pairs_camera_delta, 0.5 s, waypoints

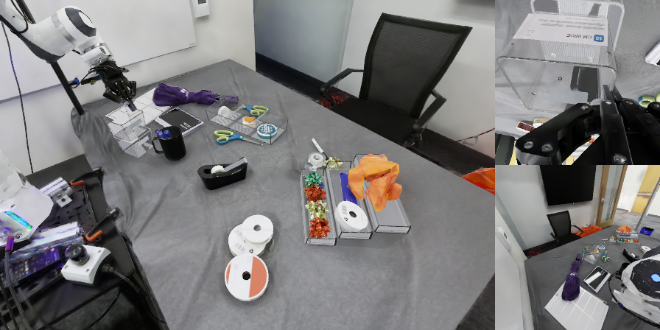R -410 -206 950, 49 84 25, 51 -51 70, 2. Camera 632, -6 -73 -68

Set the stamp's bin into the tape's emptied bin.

position x=+4 y=+28 z=+32 rotation rx=+0.8 ry=+0.1 rz=+0.8 grip=-2
